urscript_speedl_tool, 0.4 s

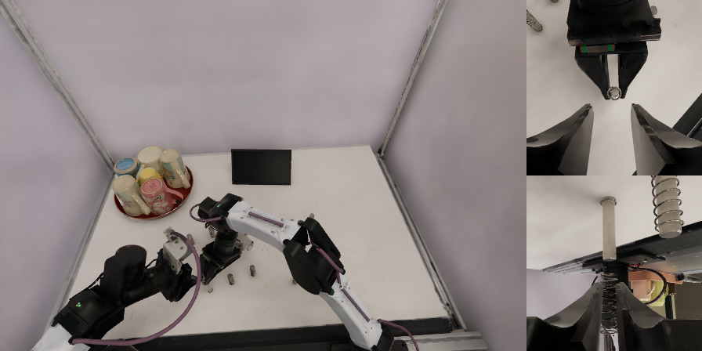R -183 773 301, -31 87 -38, 75 -2 -66, 14. L -206 695 281, 59 57 58, 71 -2 -71, 36. Camera 859, -2 75 66, 100 3 0

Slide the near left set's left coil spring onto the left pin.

speedl(in_tool([-0.001, -0.001, 0.001, 0.01, 0.01, 0.01]), a=5) # right
rq_move(255) # right
speedl(in_tool([-0.006, 0.016, 0.023, 0.00, 0.02, 0.01]), a=5) # left
rq_move(148) # left
